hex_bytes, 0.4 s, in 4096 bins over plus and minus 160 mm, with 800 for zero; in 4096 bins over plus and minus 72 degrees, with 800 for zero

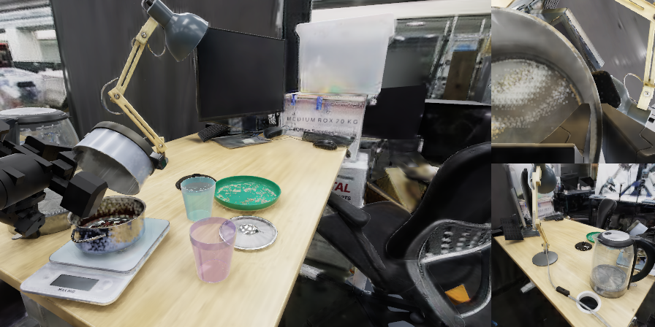R -278 137 414, 11 2 99, -86 -49 10, 4. Camera 316, 1 33 94, 100 -3 0

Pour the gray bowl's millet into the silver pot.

7DE81E80C80180280AFFF
